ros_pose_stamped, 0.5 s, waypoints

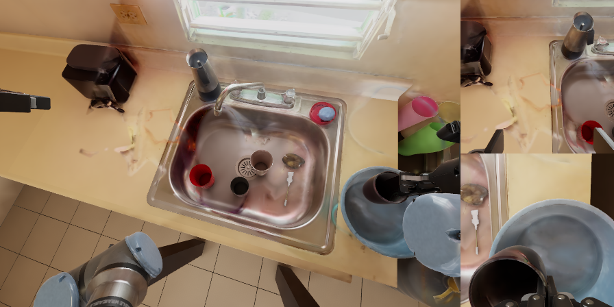R 422 -383 324, 0 6 -100, 0 -100 -6, 6. L 371 364 569, 49 1 -87, 0 -100 -1, 88. Camera 268 -69 823, 29 20 -94, 25 -96 -12
right_pose: {position: {x: 0.4221, y: -0.3835, z: 0.3238}, orientation: {x: -1.000, y: 0.002, z: 0.002, w: 0.031}}
right_gripper: {position: 0.0056}
left_pose: {position: {x: 0.3715, y: 0.3644, z: 0.5688}, orientation: {x: -0.968, y: 0.000, z: -0.252, w: 0.007}}
left_gripper: {position: 0.0876}

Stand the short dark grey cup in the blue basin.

right_pose: {position: {x: 0.4223, y: -0.3838, z: 0.2759}, orientation: {x: -0.999, y: 0.002, z: 0.017, w: 0.037}}
right_gripper: {position: 0.0000}
